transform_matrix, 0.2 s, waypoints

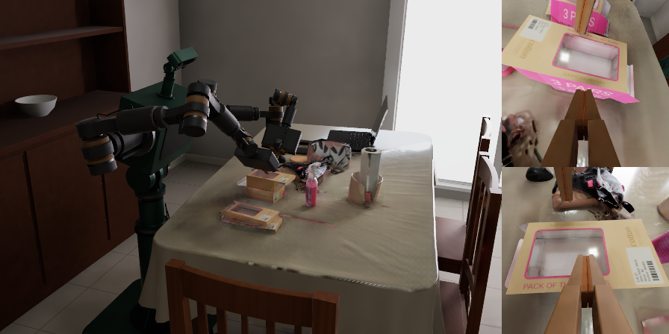R 384 99 119, 14 70 -70, 98 -20 0, 0. L 379 200 121, -9 -67 -74, -99 -4 15, 0. Camera 961 -1679 819, -32 88 -34, 94 34 0
right matrix: 0.140 0.980 0.142 0.384 0.690 -0.199 0.696 0.099 0.710 0.000 -0.704 0.119; gripper: 0.000
left matrix: 0.130 -0.988 -0.086 0.379 -0.744 -0.039 -0.667 0.200 0.656 0.151 -0.740 0.121; gripper: 0.000

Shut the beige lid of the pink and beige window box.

right matrix: 0.141 0.981 0.130 0.384 0.688 -0.192 0.700 0.098 0.712 -0.009 -0.702 0.116
left matrix: 0.051 -0.994 -0.097 0.379 -0.736 0.028 -0.677 0.201 0.675 0.106 -0.730 0.122
